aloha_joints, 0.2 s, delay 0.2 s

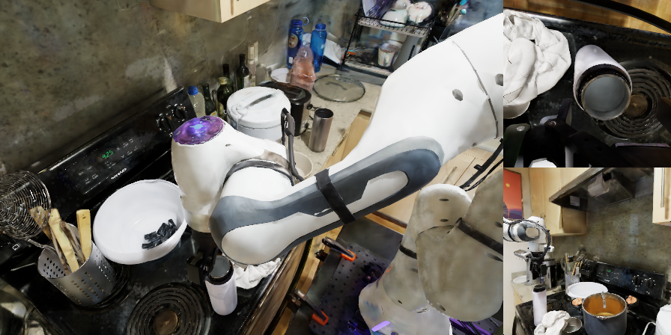R joints 15 -17 14 -144 8 128 13, 373 217 235, -2 0 -100, -14 99 0, 78. Camera 158 415 806, 38 -59 -71, -84 -55 0
[0.266, -0.289, 0.240, -2.521, 0.148, 2.238, 0.233, 0.99]

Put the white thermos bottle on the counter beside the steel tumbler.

[0.266, -0.214, 0.244, -2.570, 0.137, 2.382, 0.228, 0.49]
